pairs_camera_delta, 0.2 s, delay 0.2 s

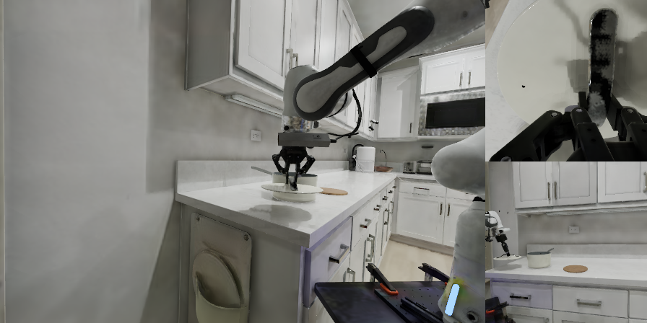R 164 63 658, 1 94 33, -99 -3 11, 21. Camera 192, 4 -100 -4

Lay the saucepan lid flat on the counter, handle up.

position x=-2 y=+76 z=+8 rotation rx=+0.2 ry=+1.5 rz=+0.8 grip=-21
